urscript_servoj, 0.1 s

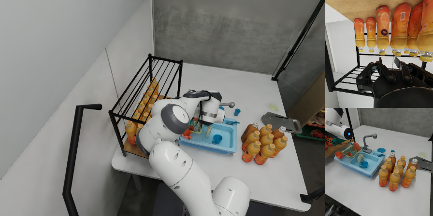R joints 62 61 -64 -124 140 70 -132, 614 247 317, 31 94 -14, -95 32 0, 52. Camera -149 173 1152, 65 9 -76, 13 -99 0
servoj([1.0745, 1.0703, -1.1190, -2.1601, 2.4359, 1.2212, -2.2959])
rq_move(105)

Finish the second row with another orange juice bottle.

servoj([1.0577, 1.0921, -1.0607, -2.0427, 2.4751, 1.3044, -2.2656])
rq_move(104)
